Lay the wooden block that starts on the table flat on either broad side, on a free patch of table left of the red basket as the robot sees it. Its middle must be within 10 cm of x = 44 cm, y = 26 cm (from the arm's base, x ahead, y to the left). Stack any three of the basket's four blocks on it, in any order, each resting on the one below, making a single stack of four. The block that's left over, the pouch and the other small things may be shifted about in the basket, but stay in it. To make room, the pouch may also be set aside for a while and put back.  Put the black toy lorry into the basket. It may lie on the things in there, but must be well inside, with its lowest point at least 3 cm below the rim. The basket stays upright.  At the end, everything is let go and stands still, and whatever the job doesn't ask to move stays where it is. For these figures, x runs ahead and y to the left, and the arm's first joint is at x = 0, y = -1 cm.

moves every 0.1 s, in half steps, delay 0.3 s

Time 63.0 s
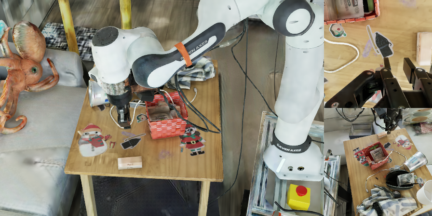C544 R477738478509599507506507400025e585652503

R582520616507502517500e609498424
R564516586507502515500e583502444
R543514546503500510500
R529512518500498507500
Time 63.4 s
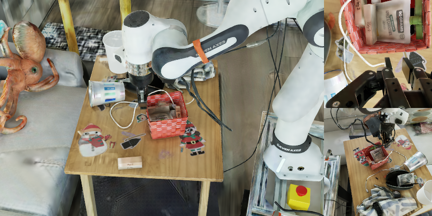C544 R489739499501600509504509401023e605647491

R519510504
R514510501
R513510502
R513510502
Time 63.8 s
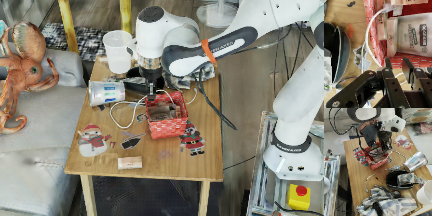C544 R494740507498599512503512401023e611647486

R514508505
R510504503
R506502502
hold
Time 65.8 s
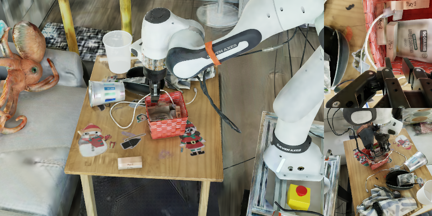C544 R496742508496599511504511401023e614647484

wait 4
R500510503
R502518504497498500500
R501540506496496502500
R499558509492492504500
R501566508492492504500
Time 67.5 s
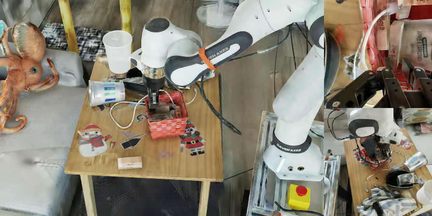C544 R494754508494600505507506400023e609646489

R508510503
R508508503
R509508501
R509506501
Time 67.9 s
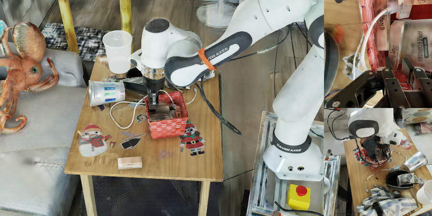C544 R494754509494600505507506400023e609646489

R509506501
R510504500
R510504500
R508502499
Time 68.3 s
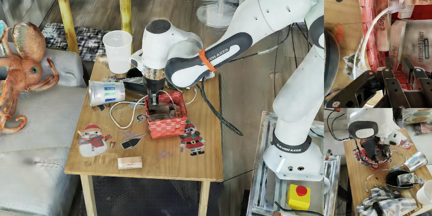C544 R494755509493600506508506400023e609646489

R507502497500500497476
R505502496500500497476
R504502495500500497480
R504502495500500497485
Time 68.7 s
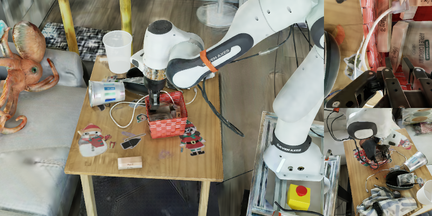C544 R495755509493600506508507401021e610646488

R504502495500500497485
R504500495500500497485
R502502497500500497488
R504504498500500497491
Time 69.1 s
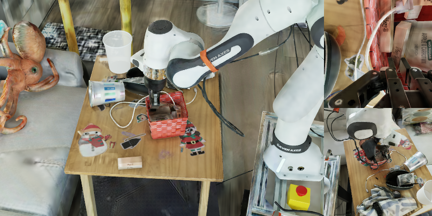C544 R495755509493600506508507401014e610646488

R504508501498500496494
R506510502
R505510504
R505510504
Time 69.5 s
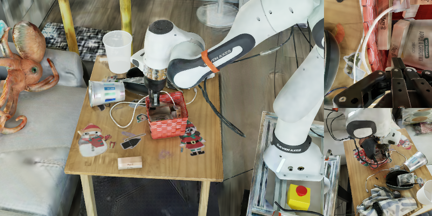C544 R494754508492599507509507401001e611646488

R505510504
R505510504
R505510504
R505510504
R505510504
R508508503
R508504503
R513490502
R517476500
R520448500506502499500
R518420498512502504500
R505398486521500512500
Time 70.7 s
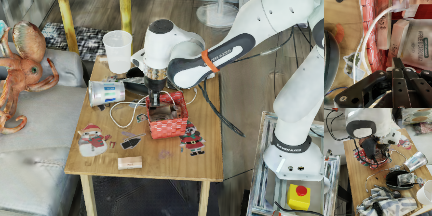C544 R495754508492599506509507401000e611646487

R494384474529500518500
R477394446530500519500
R463412421530502517500
R446440394525502513500
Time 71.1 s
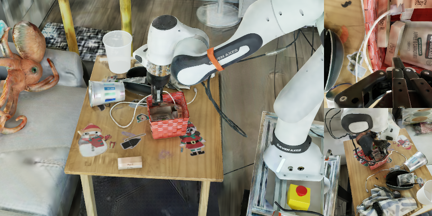C544 R497747507490599510509511401000e616647483

R430462375520502510500
R418484367517502507500
R408498367513502507500
R402514370508502506500e364486572
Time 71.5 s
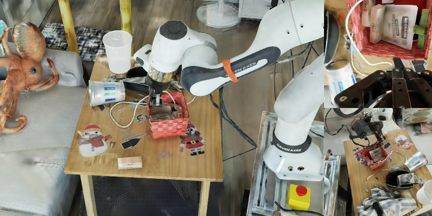C544 R493737494481596522510524403000e622649476

R397524369504502505500e325490630
R401530381
R404536391492504504500
R414536421486506502500e308540663
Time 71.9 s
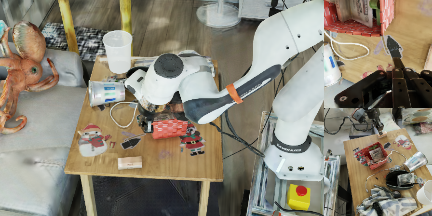C544 R486740473477592532511535407000e613649478

R428538446484506501500e344546624
R445528467484508501500
R456512483489508502500
R463490490494508505500
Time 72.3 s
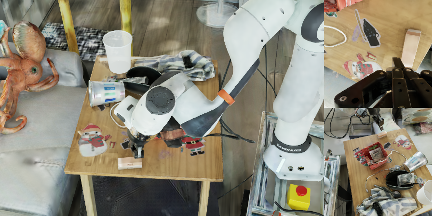C544 R478748459475590535513539409000e592649495

R466474495497508508500
R467466498499508509500
R469464502501508508500
R468466504501506508500
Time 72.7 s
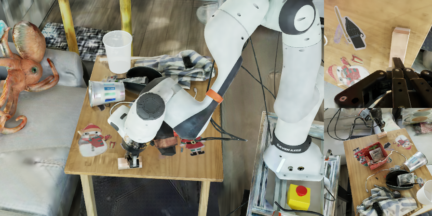C544 R476755456478593530514533407000e581653503

R468466504501506508500
R473472503500506507500
R482484502
R491494499
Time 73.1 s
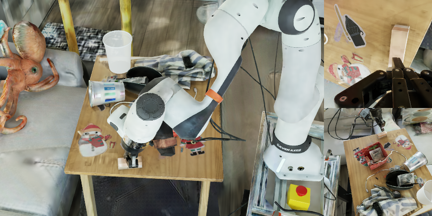C544 R475754456477592531512534407000e581653503

hold
R501504498
hold
hold
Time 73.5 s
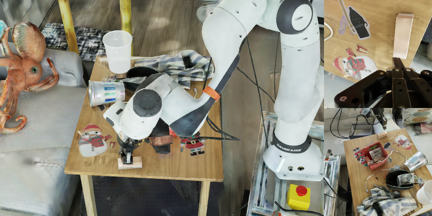C544 R472750456475592531509534406000e580654504

hold
hold
hold
R502500504
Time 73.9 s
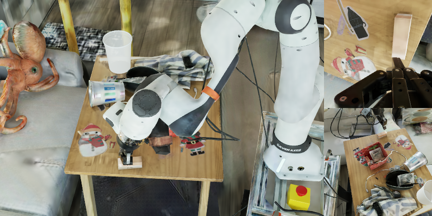C544 R472751456476592530509533406000e579654505

R502500504
R502500504
R502500504
R502500504
R502500504
R502500504
R502500504
R502500504
R507492515498500499524
R510486524497502498524
R524470549490502493521
R534456566485504489511
R541454584485504489500
R530456581491502496500e642472334
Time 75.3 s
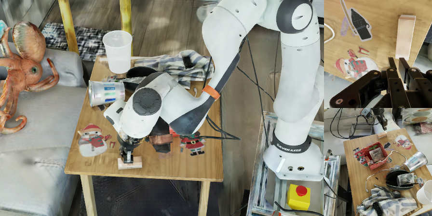C544 R473750459478593530508532406022e583652503

R535452599494504501500e634486335
R542450616494506501500
R547446630489506502500
R550462635486506499500
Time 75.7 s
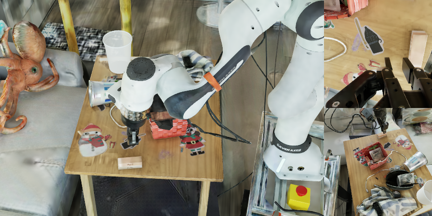C544 R479746468488597520508521403024e595648495

R559482637482504497500
R561498621480504493500
R558506604481502492500
R543504570483500493500
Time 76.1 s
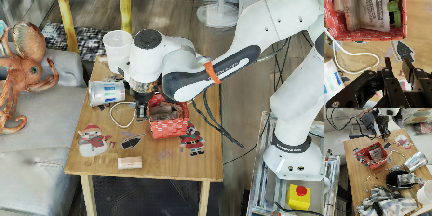C544 R486740489491598517503518402024e609648481

R531502542486498495500
R516500512488498499500
R506498495492496501500
R503496485494496501500
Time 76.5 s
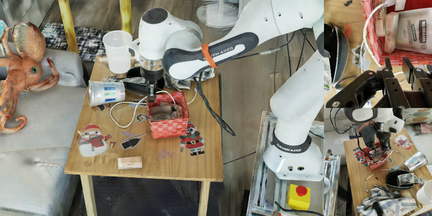C544 R494741508496599511500511401024e612648481

R502494484494496501500
R499494484494496501500
R499496484494496501500
R499498487494496501500
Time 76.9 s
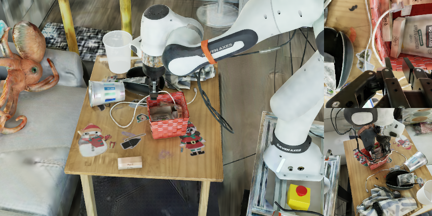C544 R496741510497599510500510401024e613648481

R500498493
hold
hold
hold
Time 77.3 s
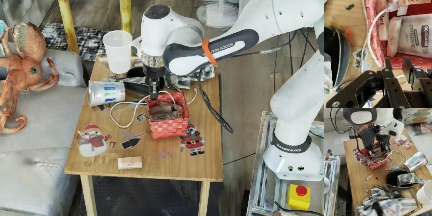C544 R496741508496600508502508400024e613648481

hold
hold
hold
R500506500502500501500
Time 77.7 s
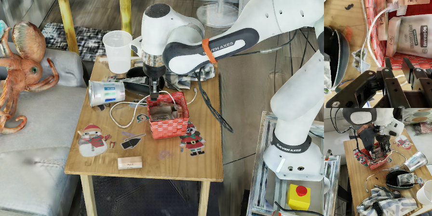C544 R496741508496600507502507400024e614648481

R503512500504500505500
R507526500509500511500
R508538503516500519500
R506546505518500520500
R508548506516500519500
R503544507512502514500
R497540508509502511500
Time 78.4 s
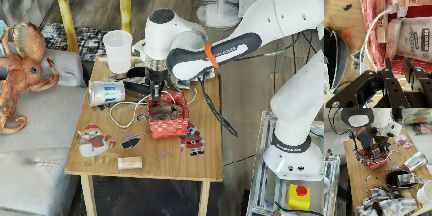C544 R497744508493599510503510401024e615648479

R490534507507504507500
R485530507505504506500
R482528504504504505500
R481526506504504505500
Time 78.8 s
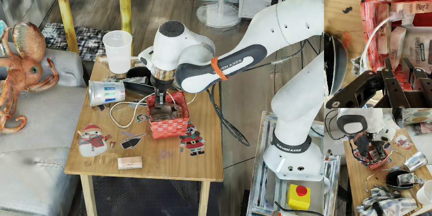C544 R499751509488598514504515401024e618649477

R481524506
R483522507
R484518505
R484516505
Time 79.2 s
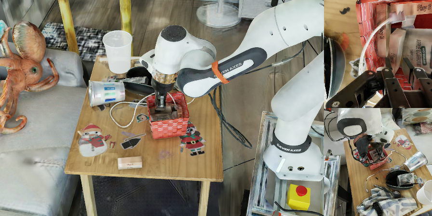C544 R499754509487598515503515401024e618649476

R484514505
R485514507
R485514507
R485514507
R486512505
R489510502
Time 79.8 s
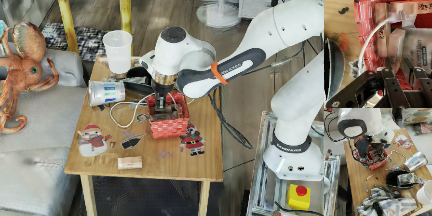C544 R499754509486598515502515401024e617649477

R492504501
R494498501
R497496500
R498494499
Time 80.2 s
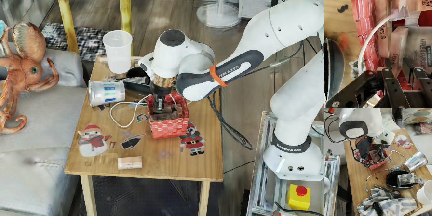C544 R497756509486598516501517401024e615648477

R498494499
R498494499
R498494499
R498494499
R498496499
R498496499
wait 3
